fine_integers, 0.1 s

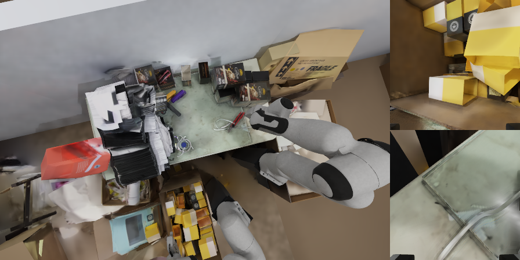R 251 -324 92, -3 28 -96, 97 24 3, 63. L 142 570 -14, 48 -31 -82, -68 46 -57, 78. Camera 448 41 1137, 6 -7 -100, -74 -68 1
25105,-32399,9166,-18045,-23069,-2936,6349,14240,56986,-1395,-12969,24233,-7614,7800

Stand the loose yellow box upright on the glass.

22380,-35530,9659,-17254,-23359,-2515,6418,14235,56987,-1377,-12965,24228,-7612,7800
